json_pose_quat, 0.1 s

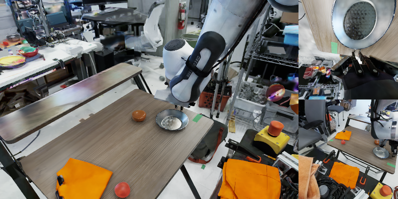R 636 -243 27, 7 -34 -94, 97 25 -2, 23. Camera 271 405 562, 53 -63 -56, -77 -64 0
{"arm": {"position": [0.636, -0.243, 0.027], "rotation": [0.133, 0.602, 0.779, -0.112], "gripper": 0.023}}

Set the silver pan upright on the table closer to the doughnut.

{"arm": {"position": [0.639, -0.242, 0.025], "rotation": [0.134, 0.600, 0.781, -0.108], "gripper": 0.045}}
